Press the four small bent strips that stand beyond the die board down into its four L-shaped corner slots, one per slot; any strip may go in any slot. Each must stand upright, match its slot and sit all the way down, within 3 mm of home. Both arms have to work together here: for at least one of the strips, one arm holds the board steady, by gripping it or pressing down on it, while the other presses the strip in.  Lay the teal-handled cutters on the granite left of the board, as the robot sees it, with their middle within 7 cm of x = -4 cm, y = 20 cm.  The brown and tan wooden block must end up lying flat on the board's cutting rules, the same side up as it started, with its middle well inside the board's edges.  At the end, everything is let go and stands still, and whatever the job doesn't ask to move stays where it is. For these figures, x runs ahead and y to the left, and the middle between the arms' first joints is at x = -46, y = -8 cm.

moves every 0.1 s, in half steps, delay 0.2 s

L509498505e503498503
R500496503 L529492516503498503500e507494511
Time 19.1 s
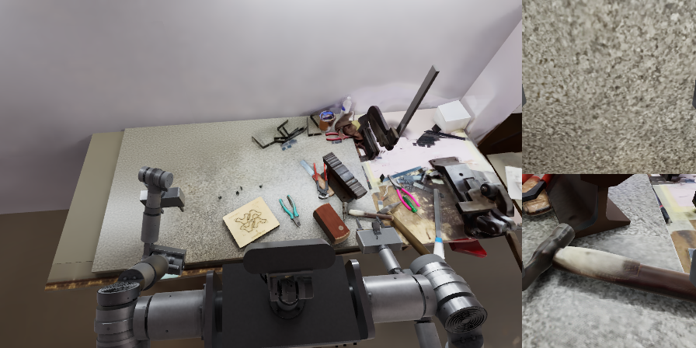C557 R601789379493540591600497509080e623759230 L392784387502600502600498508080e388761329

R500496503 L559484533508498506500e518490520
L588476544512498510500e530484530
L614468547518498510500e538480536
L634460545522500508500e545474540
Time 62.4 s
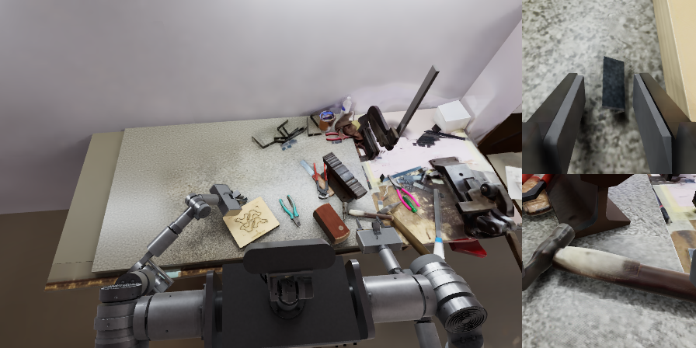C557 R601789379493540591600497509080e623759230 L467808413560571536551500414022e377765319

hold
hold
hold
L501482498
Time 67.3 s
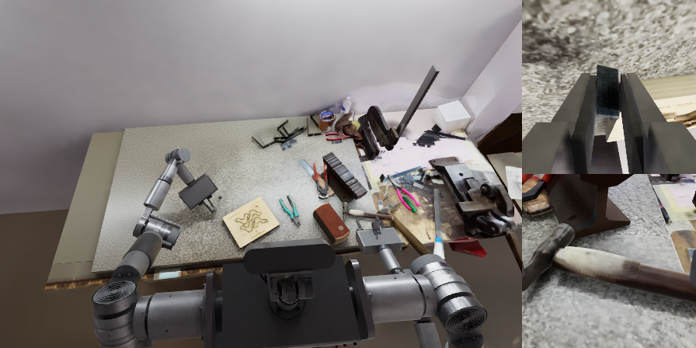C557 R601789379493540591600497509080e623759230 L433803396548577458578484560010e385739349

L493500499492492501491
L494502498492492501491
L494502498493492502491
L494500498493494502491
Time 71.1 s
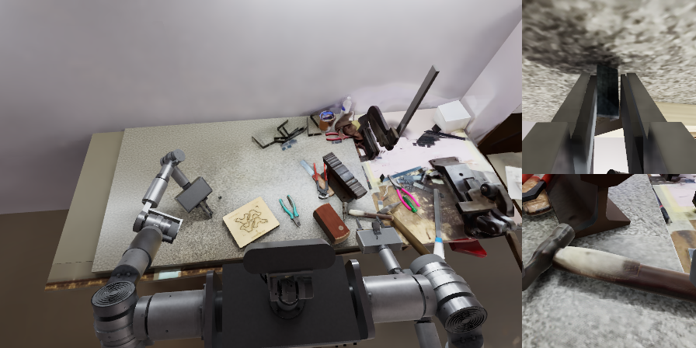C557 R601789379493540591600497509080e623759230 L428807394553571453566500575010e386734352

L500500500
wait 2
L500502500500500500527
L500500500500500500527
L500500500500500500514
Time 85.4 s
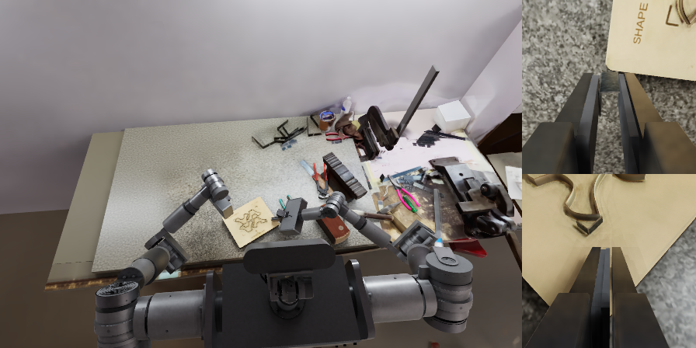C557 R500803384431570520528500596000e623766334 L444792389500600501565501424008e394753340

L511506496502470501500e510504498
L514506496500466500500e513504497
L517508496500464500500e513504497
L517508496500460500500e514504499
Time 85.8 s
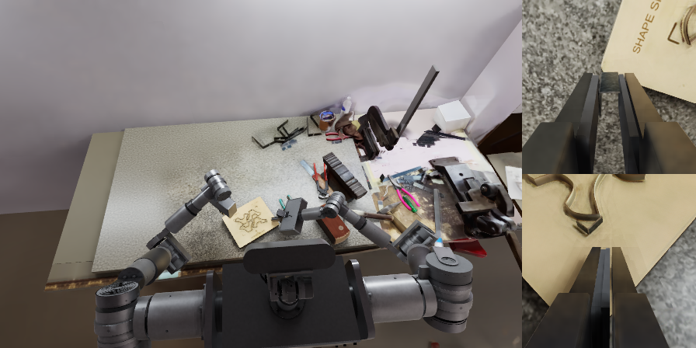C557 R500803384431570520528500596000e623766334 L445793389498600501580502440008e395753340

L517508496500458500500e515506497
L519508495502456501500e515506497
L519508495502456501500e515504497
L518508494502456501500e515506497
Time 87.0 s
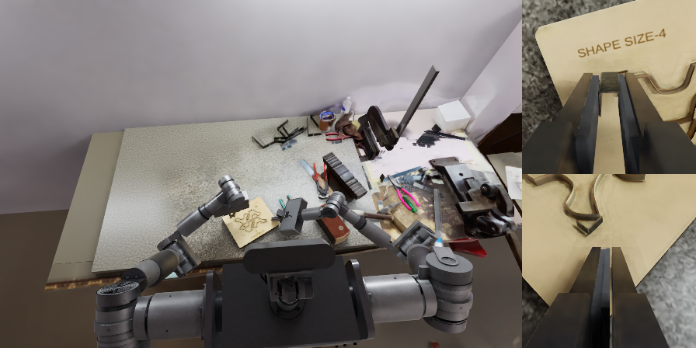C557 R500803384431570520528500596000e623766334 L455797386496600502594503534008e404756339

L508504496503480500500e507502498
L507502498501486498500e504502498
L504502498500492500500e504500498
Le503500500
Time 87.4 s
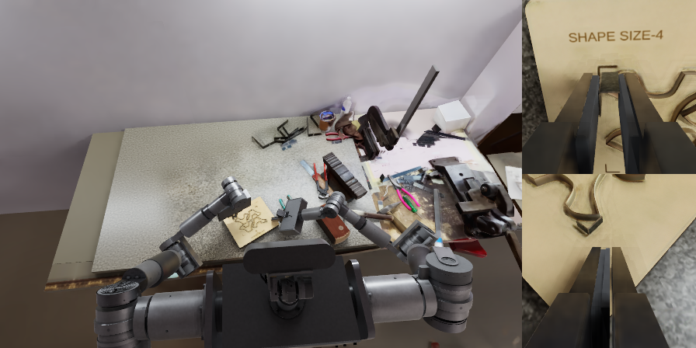C557 R500803384431570520528500596000e623766334 L457798385496600502586503551008e406756338

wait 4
L498502499
L498504499
L498504499498500499500
L497504500
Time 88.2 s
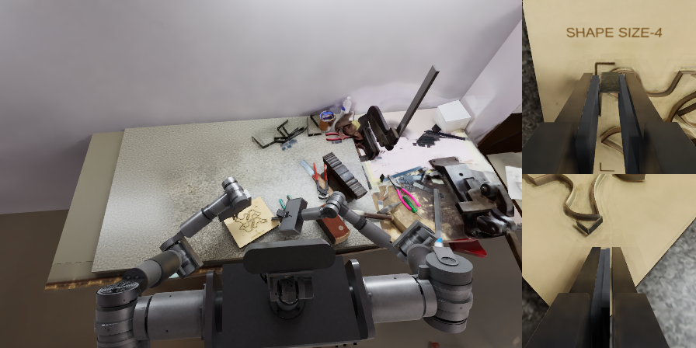C557 R500803384431570520528500596000e623766334 L458798385496600502585502553008e407756338

L497504500
L496504499500500497500
L498504499
L496506499
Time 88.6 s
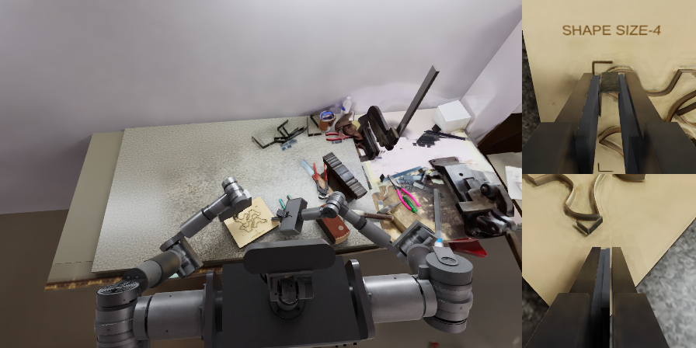C557 R500803384431570520528500596000e623766334 L458799385497600502585502552008e406757338

L496506499
L496504499498500499500
L498504499
hold
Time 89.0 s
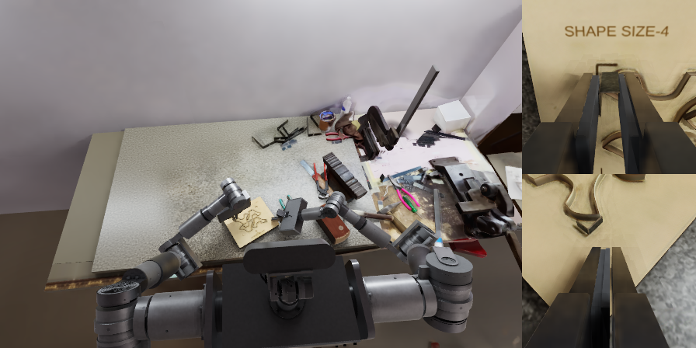C557 R500803384431570520528500596000e623766334 L457800385498600501585501553008e405757337

hold
hold
hold
L497502500
L497502500
L500500500
hold
L500498500
L500496500
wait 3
L500500503
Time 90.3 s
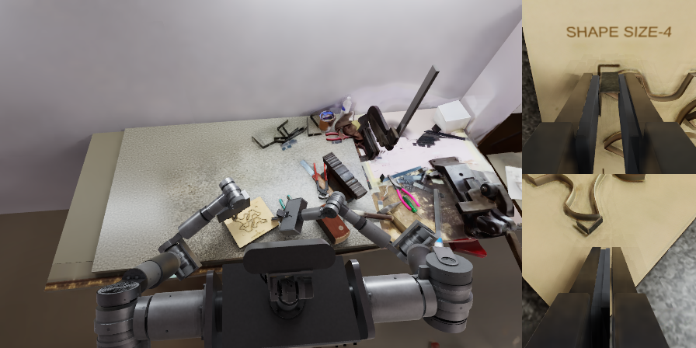C557 R500803384431570520528500596000e623766334 L457800385498600501585501552008e405758337

L499500504
L496498505
L497500503
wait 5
L500504500
hold
L500504497500498497500
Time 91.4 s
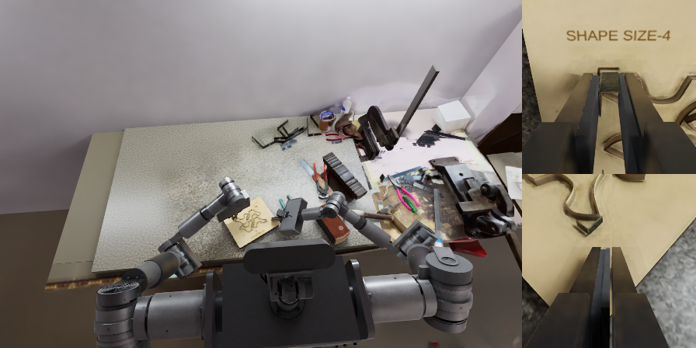C557 R500803384431570520528500596000e623766334 L457800385499600501585501552008e405757337

L500504497
L498504499
L500504500
L500504497498500499500
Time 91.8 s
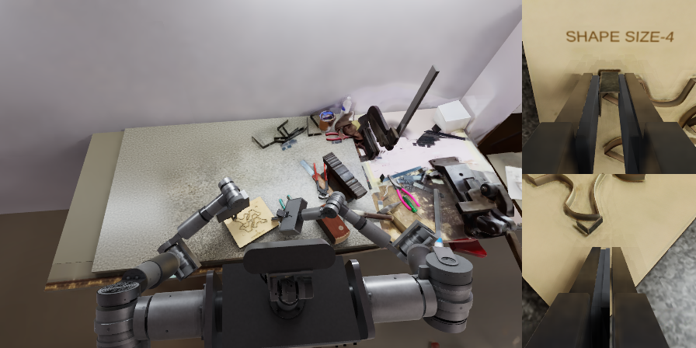C557 R500803384431570520528500596000e623766334 L457801385500600501585500553008e404758336

hold
L500502500
L500504500
L500504500500500497500
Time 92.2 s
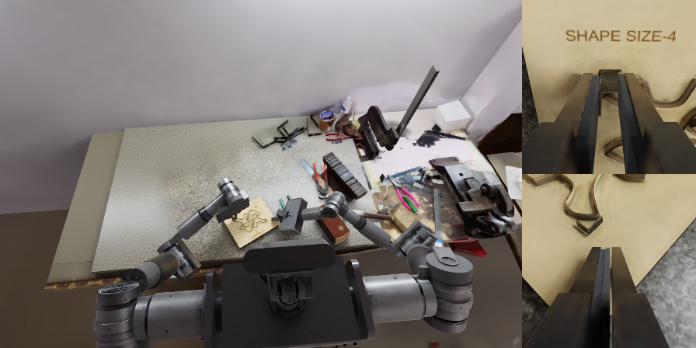C557 R500803384431570520528500596000e623766334 L457801385500600500585500553008e404758336

L500504500
L500500500
hold
hold
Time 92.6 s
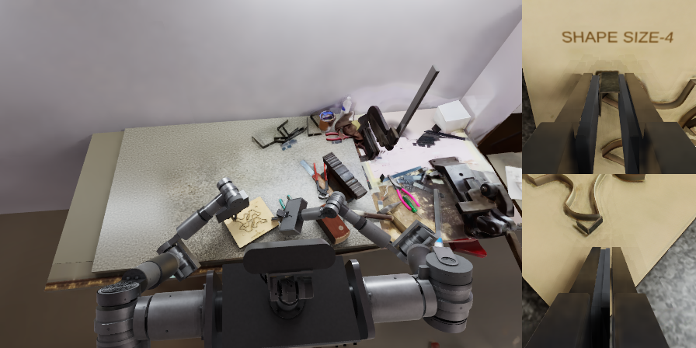C557 R500803384431570520528500596000e623766334 L457802385501600500585499553008e404758336

L500498500
L500496500
hold
hold
hold
hold
hold
L498500499
hold
L498502499
hold
hold
L498502499
L498504499
L501504498
L500500500
L500500500
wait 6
L500502500
L500504500
L500504500
L500504500
L500504500500500500508
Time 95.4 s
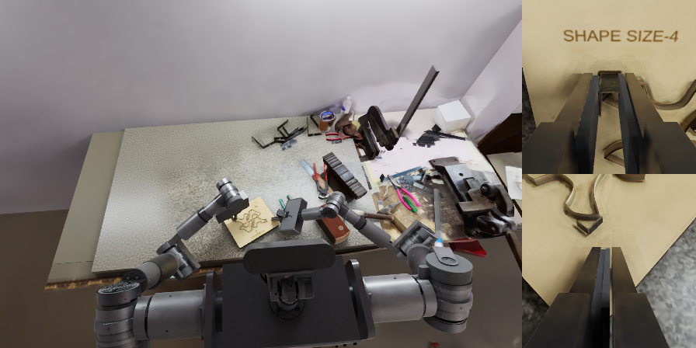C557 R500803384431570520528500596000e623766334 L457802385502600500585498553008e403759335

L500502500500500500508
hold
hold
hold
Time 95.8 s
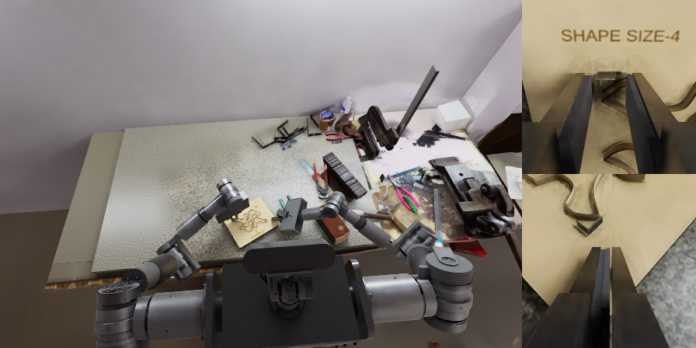C557 R500803384431570520528500596000e623766334 L457803385502600500585498553016e403759335

hold
L500492500
L500484500
L500482500
L502484501
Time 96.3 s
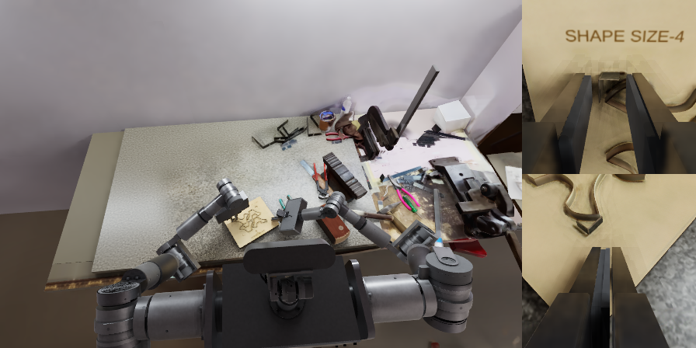C557 R500803384431570520528500596000e623766334 L456802385501600500585499553016e403759335

L502492501500500500484
L502498501500500500484
L500506500
L500512500
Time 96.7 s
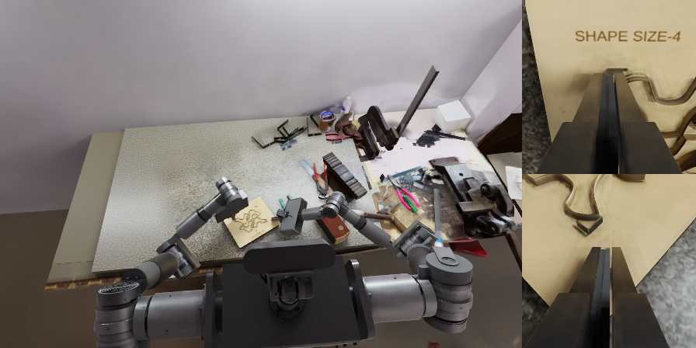C557 R500803384431570520528500596000e623766334 L456800385501600500585500553000e403758336

L500512500
L500508500
L500506500
L500506500
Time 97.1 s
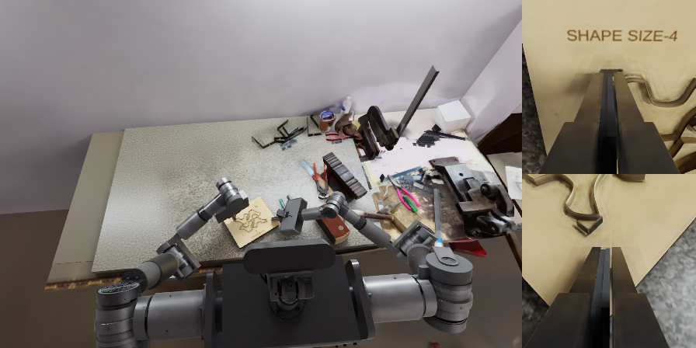C557 R500803384431570520528500596000e623766334 L457801385502600500585499553000e403758336

L500506500
L498506499
L498506499
L500504500
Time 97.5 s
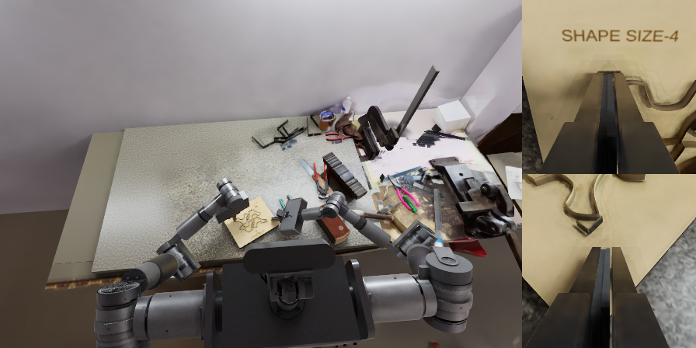C557 R500803384431570520528500596000e623766334 L457802385502600500585499553000e403759335

L500502500
L500502500
L500502500
L500504500
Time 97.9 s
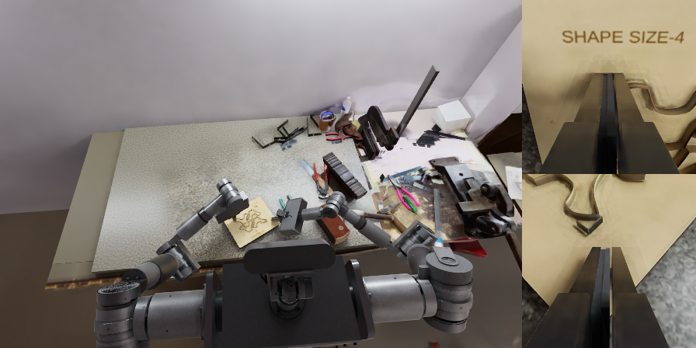C557 R500803384431570520528500596000e623766334 L457803385502600500585499553000e403759336

hold
L500504500
L500504500
L500500500
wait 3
L500494500
L500486500
L485472524500488500536
L471460548502474501536
L466456557502470501520
L469456557501472498500
L482472534503484500500
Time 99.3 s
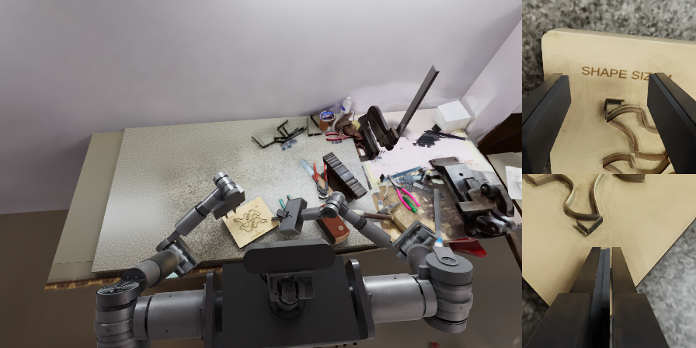C557 R500803384431570520528500596000e623766334 L452798391500600500578500563036e403756338

L495490512
Le493494505
hold
hold
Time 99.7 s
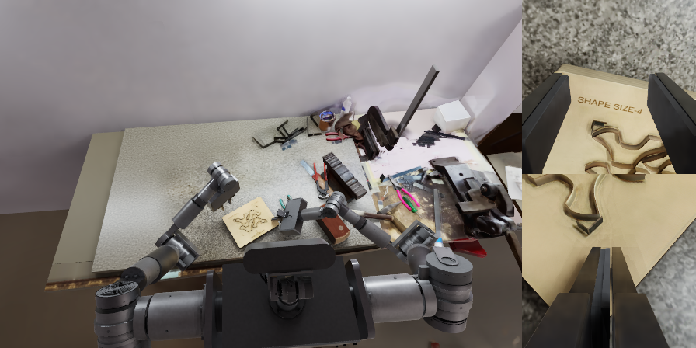C557 R500803384431570520528500596000e623766334 L449793397501600501571499571036e403752342

hold
hold
L489508522499496502500e490486512
L460518573499484502500e471456536
L427518611500474500500e454434550
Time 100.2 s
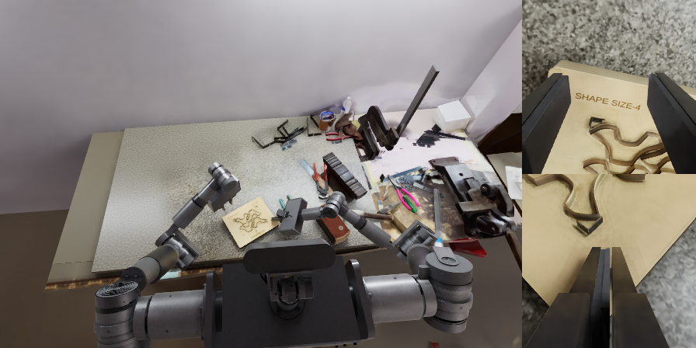C557 R500803384431570520528500596000e623766334 L449794397501600500571499571036e402751343

L425510594502476501500e461440541
L457502542500488503500e482470519
L490496510
hold
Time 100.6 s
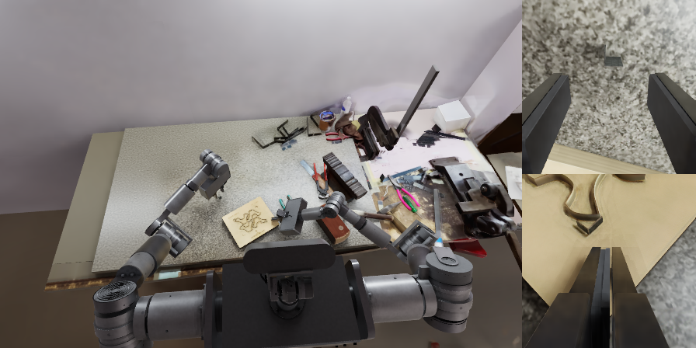C557 R500803384431570520528500596000e623766334 L437797415501600501560499580036e396742350

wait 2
L504520501500502500500e504504498
L510556500502508501500e510516490
L510564498499510502500e512520489
L505534494e508510494
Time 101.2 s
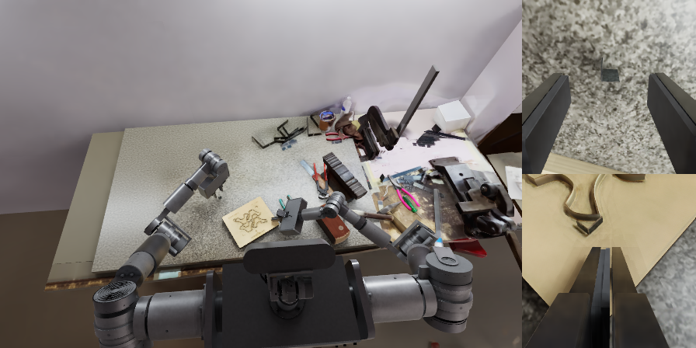C557 R500803384431570520528500596000e623766334 L437800416501600501561499580036e395741350

L503508497
hold
hold
hold
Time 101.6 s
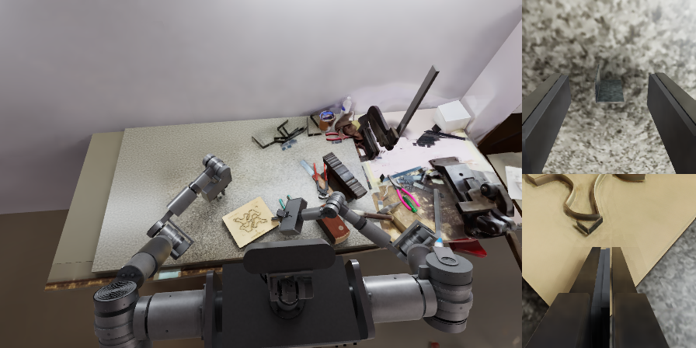C557 R500803384431570520528500596000e623766334 L438807415500600500563500578036e397743349

L500500500500500500472
L500500500500500500472
L500500500500500500490
hold
hold
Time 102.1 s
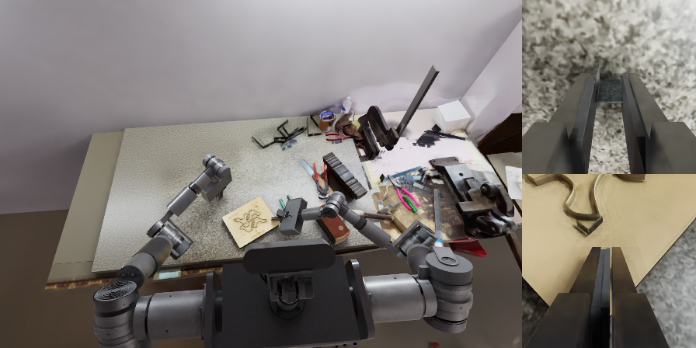C557 R500803384431570520528500596000e623766334 L438807415500600500563500578011e397743349

hold
L500488500
L500476500
L517460473502508501500
L536450441502516501500
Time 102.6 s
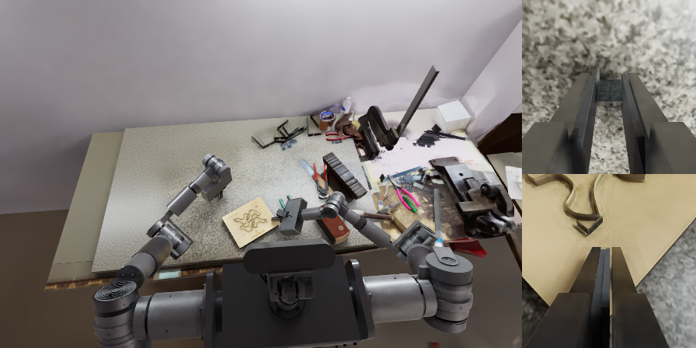C557 R500803384431570520528500596000e623766334 L438805415500600500563501577011e397744349

L545450433503518500500
L545450433503518500500
L545450433502518501500
L543450432502518501500
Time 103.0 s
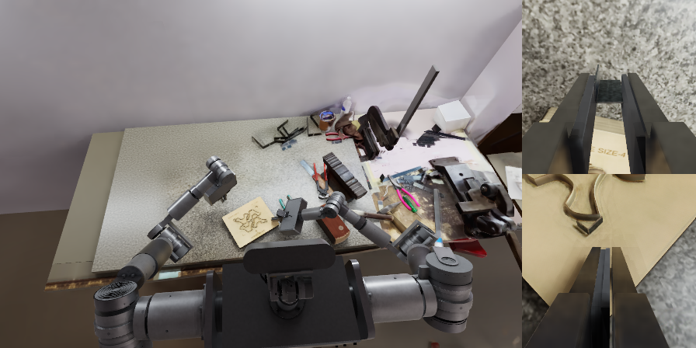C557 R500803384431570520528500596000e623766334 L445794404499600501571500571011e398746347

L527472460502510501500
L509494492
hold
hold
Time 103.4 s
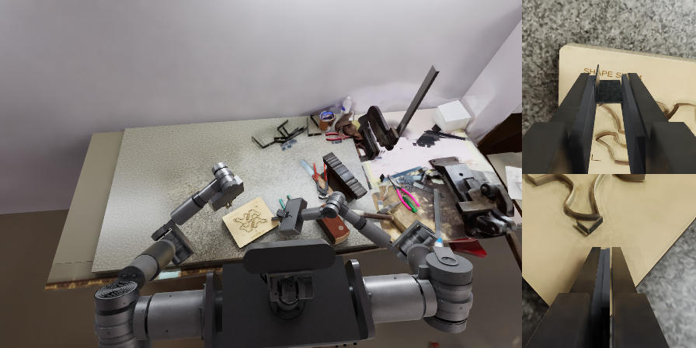C557 R500803384431570520528500596000e623766334 L452786393498600502577500563011e400747346

hold
L520520467499506502500e518524481
L564558394499518504500e555572434
L599572338500522503500e582602394
L589550358500518497500e572580404
L547522430498510496500e534536453
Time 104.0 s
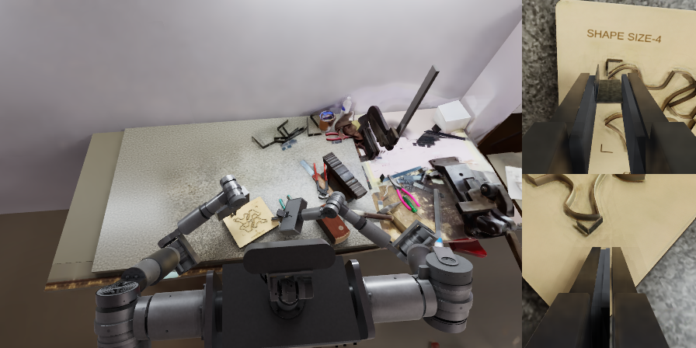C557 R500803384431570520528500596000e623766334 L459793380494600504581502558011e406755339

L514506480
hold
hold
hold
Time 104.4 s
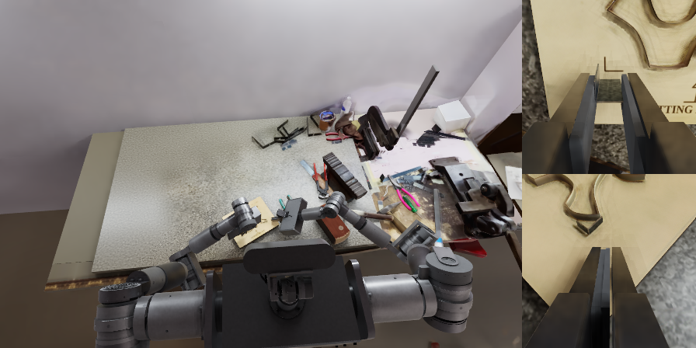C557 R500803384431570520528500596000e623766334 L468798366496600503585501553011e414764329

L500502500
L500504500498500499500
L500506500
L500506503
L500504503498500499500
L499504502
L499506502
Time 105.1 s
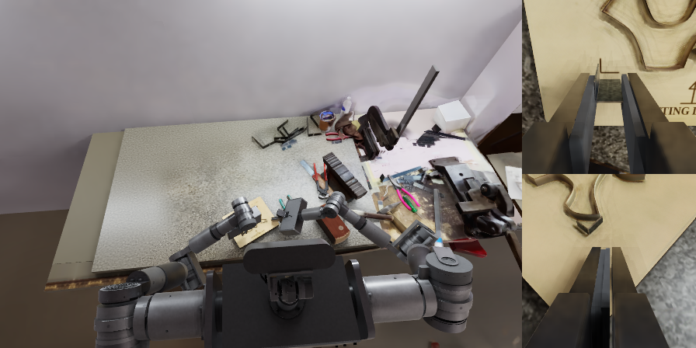C557 R500803384431570520528500596000e623766334 L468798367497600503585501552011e414764329

L500506500
L500504500498500499500
L499506502
L499506502
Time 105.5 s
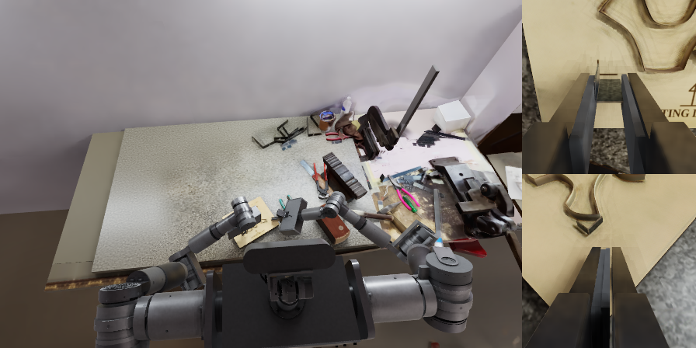C557 R500803384431570520528500596000e623766334 L469799367498600502585500552011e414764328

hold
hold
hold
hold
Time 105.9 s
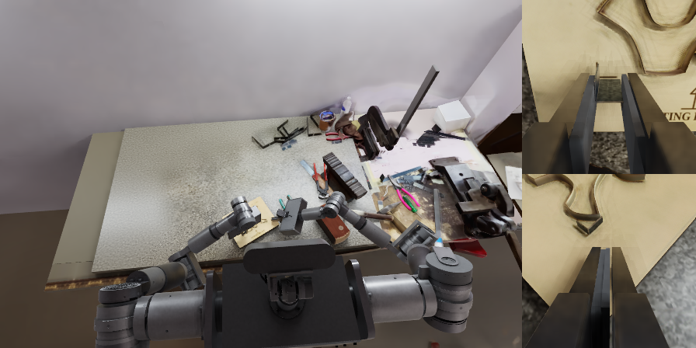C557 R500803384431570520528500596000e623766334 L469800367499600502585500552011e413764328

hold
L500502500498500499500
L500504500
L497504500
L498504499500500497500
L498504499
hold
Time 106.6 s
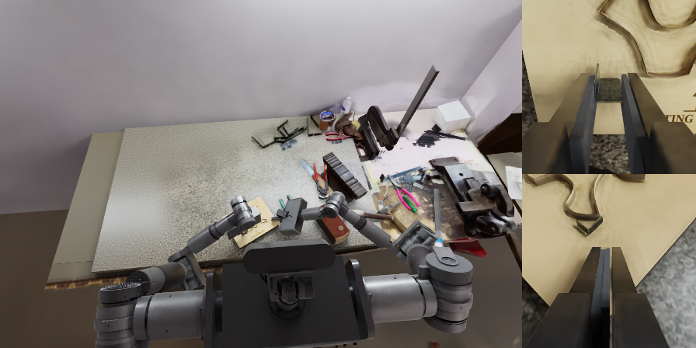C557 R500803384431570520528500596000e623766334 L468801367499600501585500552011e413765328

L500502500
L502502501
L500504500498500499500
L500504500
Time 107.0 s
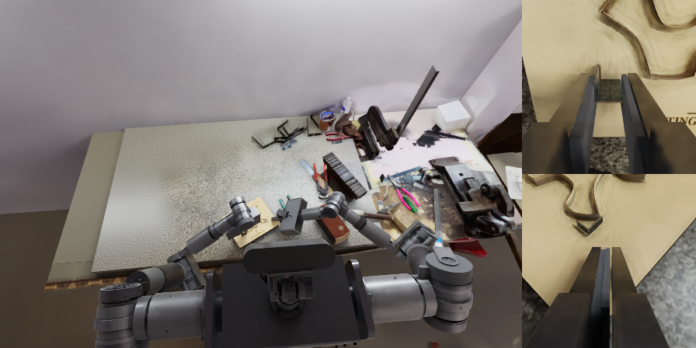C557 R500803384431570520528500596000e623766334 L468801367500600501585499552011e412765327

L500504500e506506492
L500504500498500499500e506506489
L500500500500500500500
L500500500
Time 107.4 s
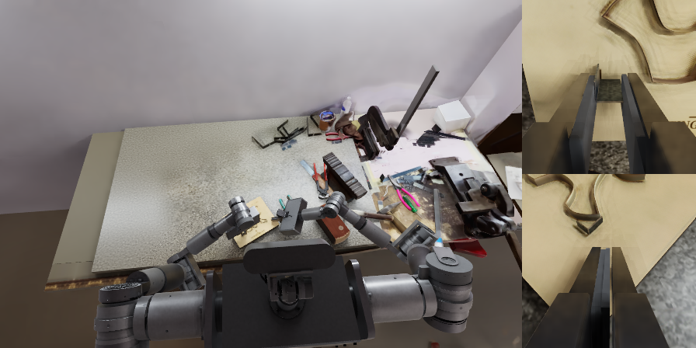C557 R500803384431570520528500596000e623766334 L468802367501600501585499552011e412765327

hold
hold
hold
L500502500
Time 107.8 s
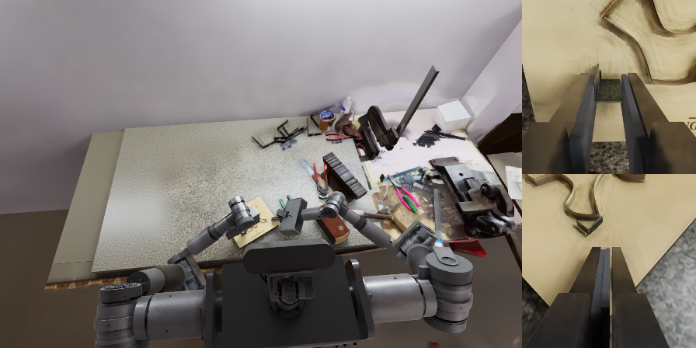C557 R500803384431570520528500596000e623766334 L468802367500600501585499552011e413766326

L500504500
L500506500
L500506500
L500500500
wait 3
L504498495
L506492492
L505494494
hold
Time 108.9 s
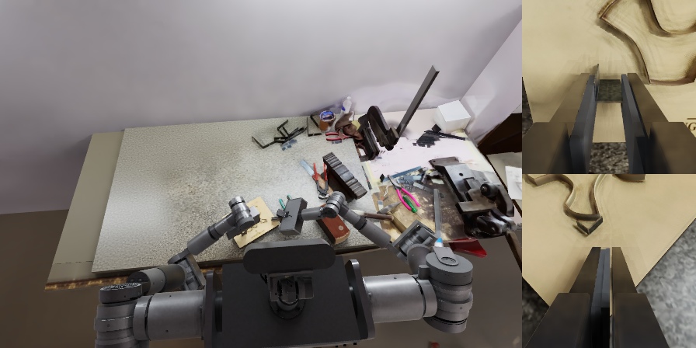C557 R500803384431570520528500596000e623766334 L468802367500600501585499553011e413766326

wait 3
L502500501
L503500503
L502500504
hold
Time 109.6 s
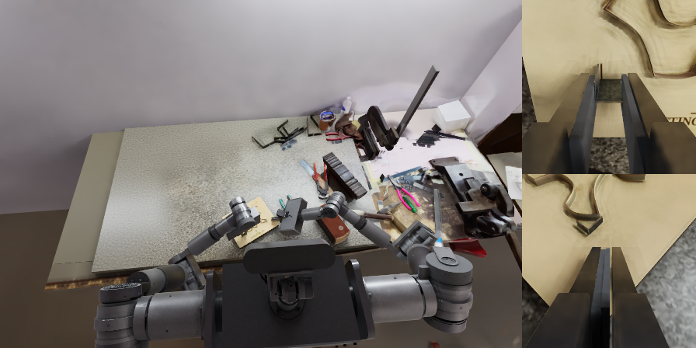C557 R500803384431570520528500596000e623766334 L468802367500600501585500553011e413766326

L500502503
L502504501500500497500
L500504500
L500500500
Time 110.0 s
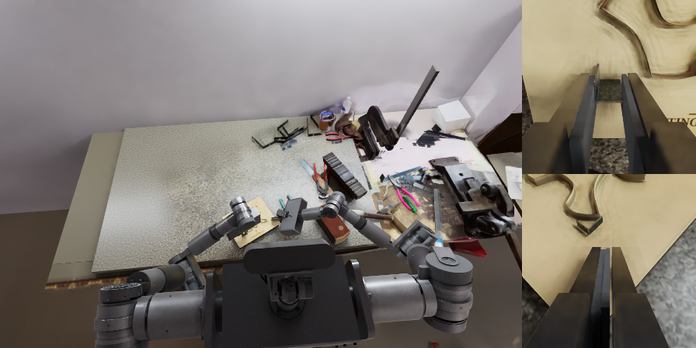C557 R500803384431570520528500596000e623766334 L468802367500600501585500553011e414766326

L500500500
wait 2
L500502500
L500504500
L500504500500500500508
L500502500500500500508
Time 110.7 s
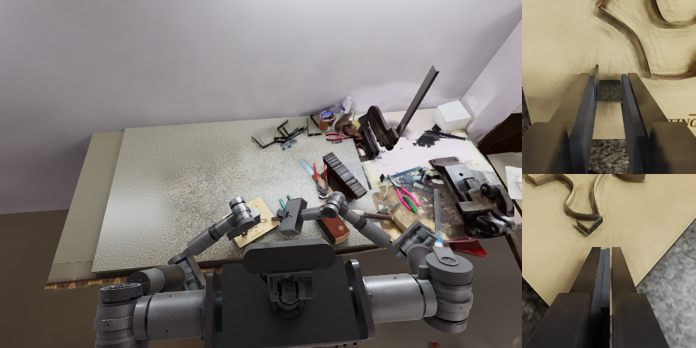C557 R500803384431570520528500596000e623766334 L469803367501600501585499553011e413766326

hold
hold
hold
hold
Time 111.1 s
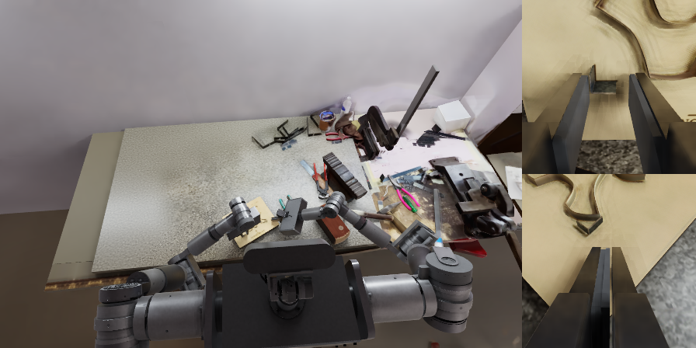C557 R500803384431570520528500596000e623766334 L469803367501600501585499553018e413766326

L500492500
L500484500
L502480501
L502484501
L502494501500500500482
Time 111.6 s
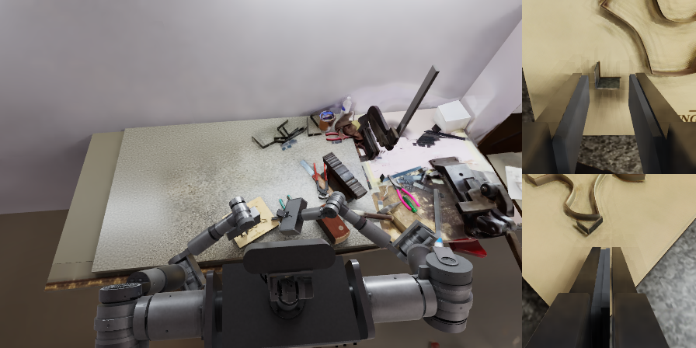C557 R500803384431570520528500596000e623766334 L468801367501600500585499552018e413766326

L500500500500500500482
L500506500
L500510500
L500512500
